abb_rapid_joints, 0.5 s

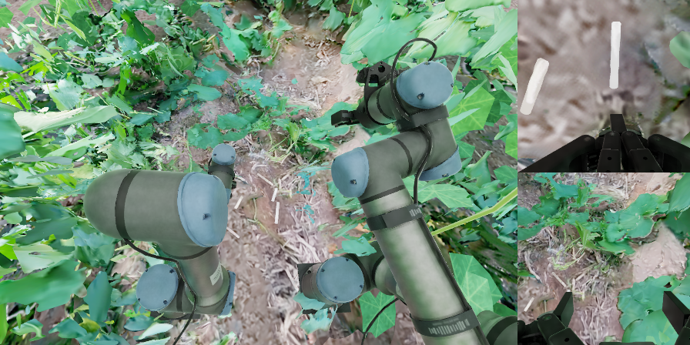R joints -71 -55 -112 -76 83 15, 378 -297 462, 47 2 -88, 2 -100 -1, 88. L joints -96 -102 -137 -29 99 176, 387 121 30, 5 16 -99, 4 99 17, 0. Camera -90 -13 1038, 48 -3 -87, -4 -100 1
T_ROB_R: MoveAbsJ [-71.4,-54.6,-111.8,-76.4,82.8,15.1], vmax, fine, tool0;
T_ROB_R: g_MoveTo 87.6;
T_ROB_L: MoveAbsJ [-96.1,-102.4,-137.2,-28.8,99.5,176.0], vmax, fine, tool0;
T_ROB_L: g_MoveTo 0.4;

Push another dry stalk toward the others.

T_ROB_L: MoveAbsJ [-96.0,-103.1,-139.0,-26.5,99.3,175.9], vmax, fine, tool0;
T_ROB_L: g_MoveTo 0.0;
